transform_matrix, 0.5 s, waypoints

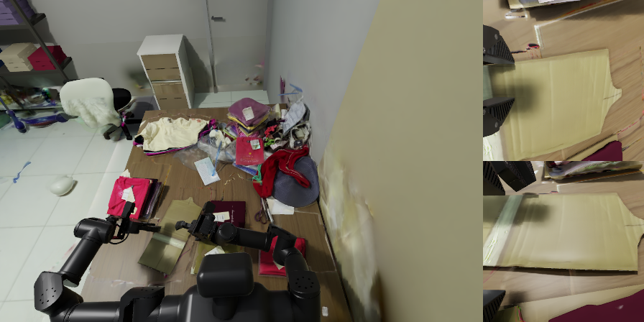R 385 235 62, 20 60 -77, -25 -73 -63, 108. L 434 402 47, 28 -47 -84, -46 -83 31, 44. Camera -86 -61 1187, 64 -1 -77, -5 -100 -3
right matrix: 0.946 -0.255 0.202 0.385 -0.325 -0.731 0.600 0.235 -0.005 -0.633 -0.774 0.062; gripper: 0.108
left matrix: 0.840 -0.464 0.282 0.434 -0.301 -0.831 -0.468 0.402 0.452 0.308 -0.837 0.047; gripper: 0.044

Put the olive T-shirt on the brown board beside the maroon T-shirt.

right matrix: 0.945 -0.265 0.190 0.384 -0.326 -0.764 0.557 0.227 -0.002 -0.588 -0.809 0.048
left matrix: 0.839 -0.465 0.282 0.433 -0.303 -0.830 -0.469 0.403 0.452 0.308 -0.837 0.046
